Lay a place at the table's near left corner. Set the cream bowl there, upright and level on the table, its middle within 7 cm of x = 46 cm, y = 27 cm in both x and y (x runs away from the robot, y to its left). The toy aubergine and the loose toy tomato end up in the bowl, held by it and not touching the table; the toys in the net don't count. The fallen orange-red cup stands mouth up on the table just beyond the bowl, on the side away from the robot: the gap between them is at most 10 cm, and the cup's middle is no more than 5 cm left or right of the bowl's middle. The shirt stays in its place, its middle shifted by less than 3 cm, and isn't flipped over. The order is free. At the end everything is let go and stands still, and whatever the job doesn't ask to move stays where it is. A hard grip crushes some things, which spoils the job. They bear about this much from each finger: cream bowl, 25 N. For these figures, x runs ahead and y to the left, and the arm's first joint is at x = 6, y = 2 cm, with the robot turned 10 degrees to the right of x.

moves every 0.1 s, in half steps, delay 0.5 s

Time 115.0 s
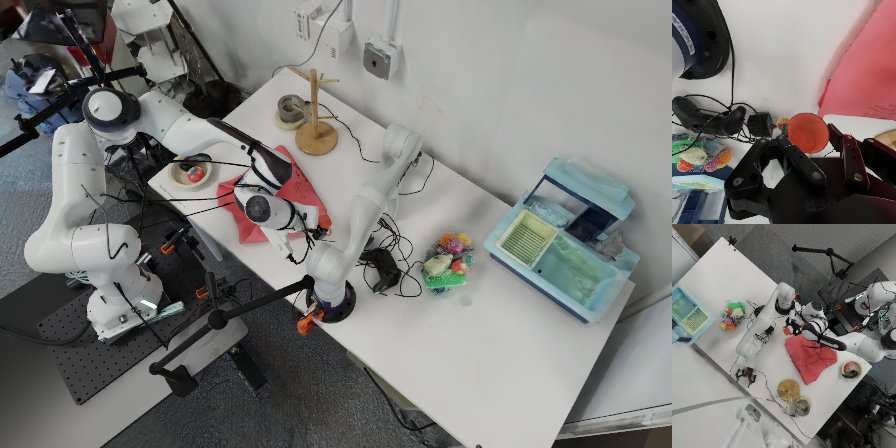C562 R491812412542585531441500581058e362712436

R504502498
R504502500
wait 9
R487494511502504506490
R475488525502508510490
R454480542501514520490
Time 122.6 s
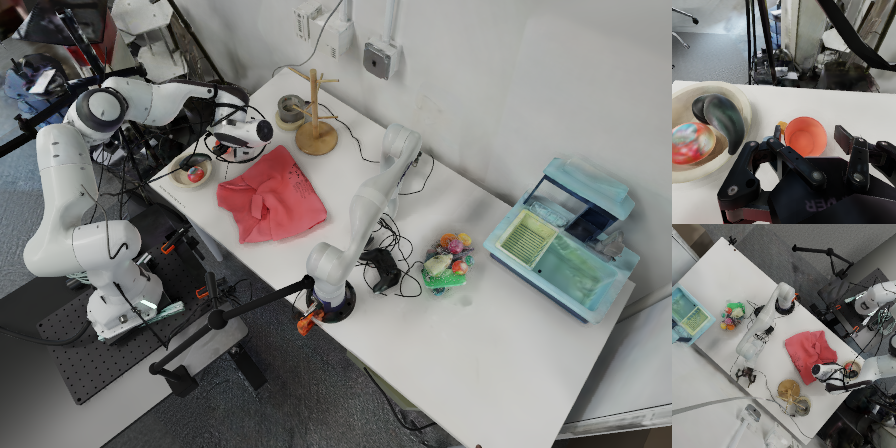C562 R395831510440569541557501582077e348715437

R513460489
R527424473
R540392454
R549374428498498502510
R550368410498498504510
R540388410498498504508
R528410417
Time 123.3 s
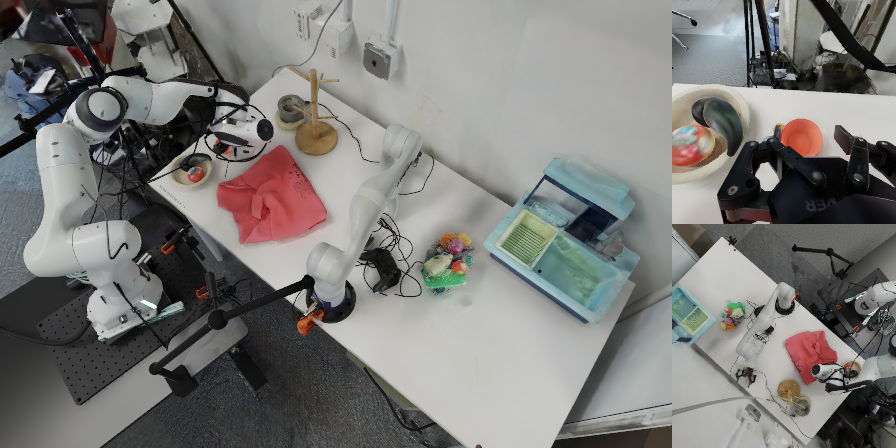C562 R396829511441569542558500582077e349713437

R507446440498496504500
R492474460498494504500
R483492473498492502500
R481500477498490502500
R483500479498490502500
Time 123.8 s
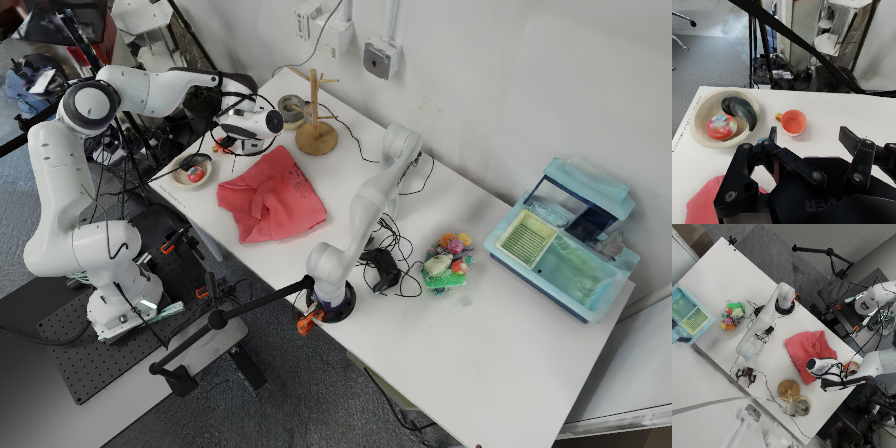C562 R409807501443570543560499580087e352701432

R483500479498490500500
R489500483498492500500
R493500488
R498498494
R502498496
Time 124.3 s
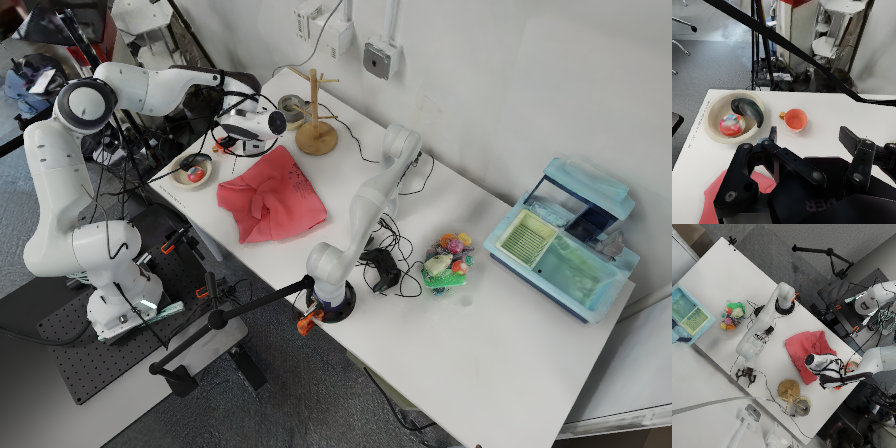C562 R410803498442569543560500580087e352697430

hold
hold
hold
R500504500
R500504500
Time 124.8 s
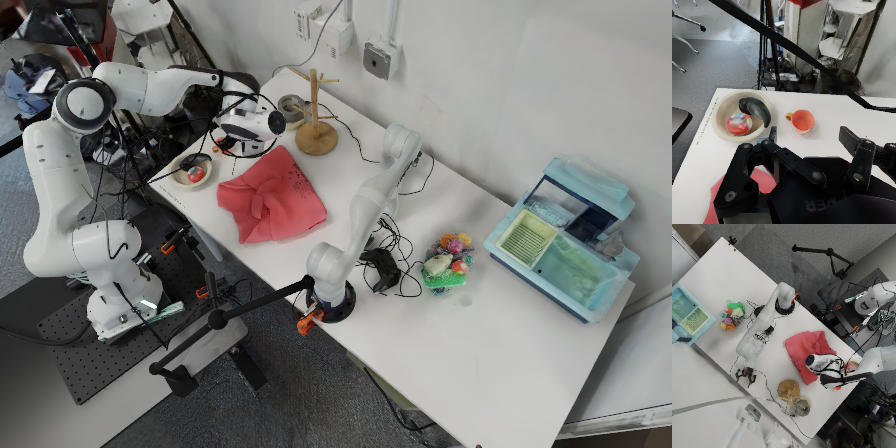C562 R408803496440569541557501582087e352697429

hold
hold
hold
hold
hold
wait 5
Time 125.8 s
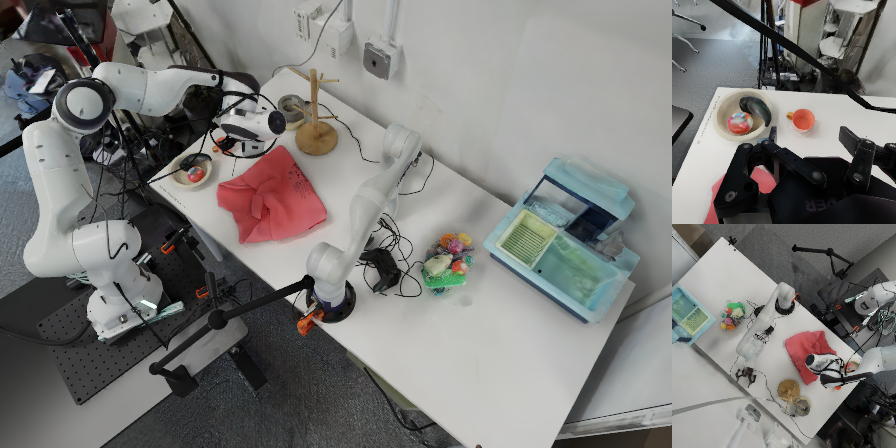C562 R408803495440569541557501582087e352697430

hold
hold
hold
hold
hold
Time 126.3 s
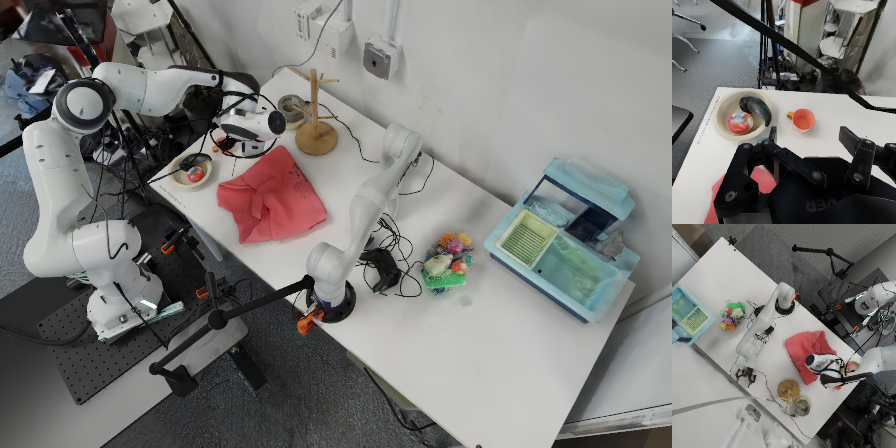C562 R408803495440569541557501582087e352697430

hold
hold
hold
hold
hold
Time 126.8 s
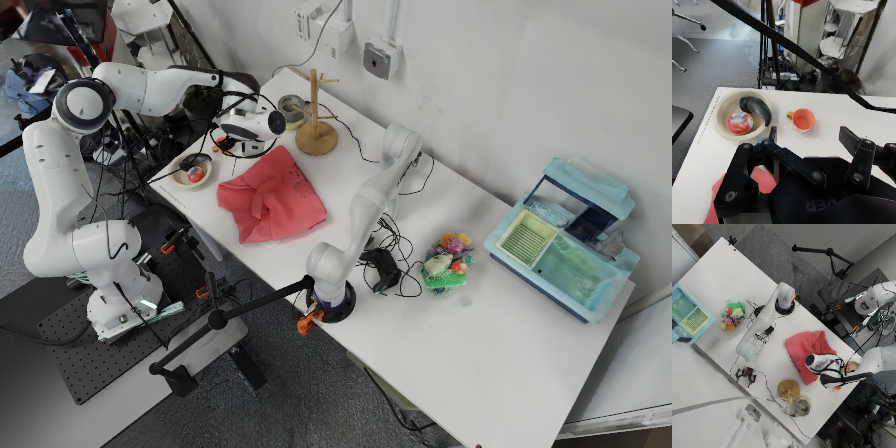C562 R408803495440569541557501582087e352697430

done
